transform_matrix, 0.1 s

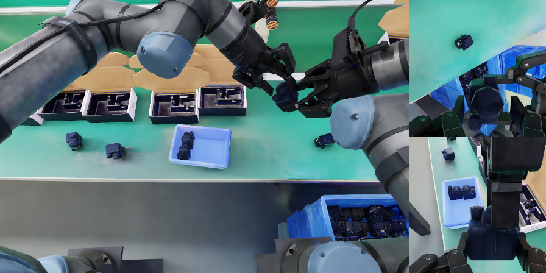R 366 -252 300, 23 66 -71, 94 -33 0, 51. L 385 -226 324, -23 -67 -71, -23 -67 71, 52. Camera 39 -61 772, 45 3 -89, -4 -100 -6
right matrix: 0.238 0.944 0.229 0.366 0.671 -0.331 0.663 -0.252 0.702 -0.004 -0.712 0.300; gripper: 0.051
left matrix: 0.946 -0.228 -0.230 0.385 -0.323 -0.668 -0.670 -0.226 -0.001 0.709 -0.706 0.324; gripper: 0.052

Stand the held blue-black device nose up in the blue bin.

right gripper: 0.012
left matrix: 0.946 -0.227 -0.230 0.384 -0.323 -0.669 -0.669 -0.226 -0.002 0.708 -0.706 0.323; gripper: 0.012
